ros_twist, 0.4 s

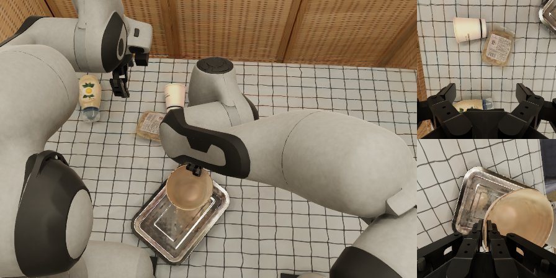R 275 79 147, -32 8 -94, -91 25 33, 5. L 468 285 221, 0 0 -100, -100 -8 0, 85. Camera -5 20 1025, 38 4 -92, 12 -99 0

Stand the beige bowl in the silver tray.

right_twist: {linear: {x: -0.126, y: 0.106, z: -0.126}, angular: {x: 0.01, y: 0.00, z: -0.01}}
right_gripper: {position: 0.000}
left_twist: {linear: {x: 0.000, y: 0.000, z: 0.000}, angular: {x: 0.00, y: 0.00, z: 0.00}}
left_gripper: {position: 0.085}
